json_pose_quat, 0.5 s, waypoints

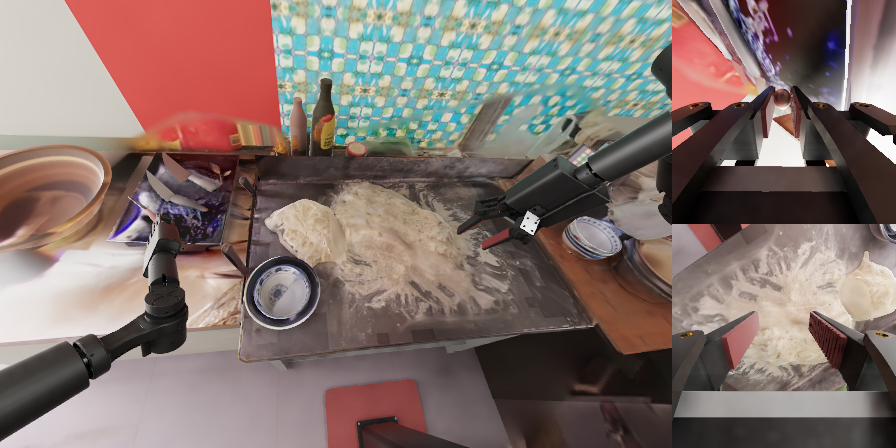R 418 -54 250, 11 20 -97, 48 84 23, 59. L 596 724 81, 78 44 -45, -62 46 -63, 17. Camera 163 332 691, 55 -14 -82, -10 -99 10
{"right": {"position": [0.418, -0.054, 0.250], "rotation": [0.030, 0.256, 0.960, 0.110], "gripper": 0.059}, "left": {"position": [0.596, 0.724, 0.081], "rotation": [0.521, -0.513, 0.678, -0.069], "gripper": 0.017}}

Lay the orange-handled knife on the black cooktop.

{"right": {"rotation": [0.030, 0.254, 0.960, 0.114], "gripper": 0.060}, "left": {"position": [0.597, 0.725, 0.081], "rotation": [0.519, -0.515, 0.678, -0.071], "gripper": 0.014}}
